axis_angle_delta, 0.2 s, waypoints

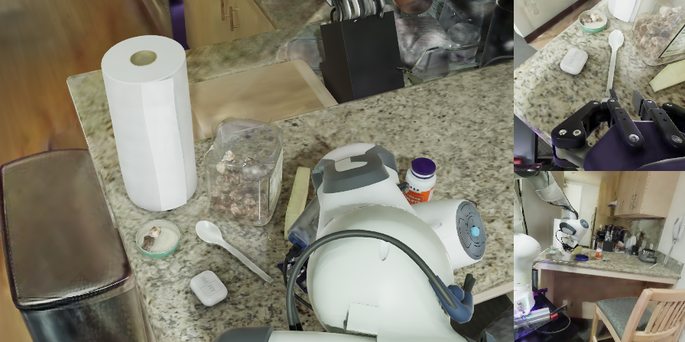R 425 197 62, 17 69 -71, 98 -21 3, 27. Camera -206 -4 907, 66 27 -70, 38 -93 0

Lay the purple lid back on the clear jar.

position: 0.8 -5.3 0.8; rotation: -0.92 0.07 0.39 21.8; gripper: 2.8
